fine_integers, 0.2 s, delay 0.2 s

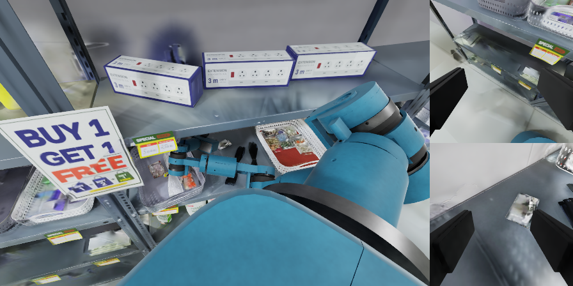R 514 -538 83, 25 -75 -61, -95 -30 -2, 57. L 487 300 117, 78 0 -62, 0 -100 0, 72. Base. Head -49 46. Camera 40 -44 772, 46 -52 -72, -75 -66 0
51366,-53829,8278,19586,-14504,9779,5743,48664,29993,11722,28289,-79,13653,7200,0,0,0,-8548,7981

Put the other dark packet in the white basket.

50705,-55914,7423,18929,-15633,8967,5802,48681,29997,11693,28260,-58,13675,7200,0,0,-4,-8523,7979
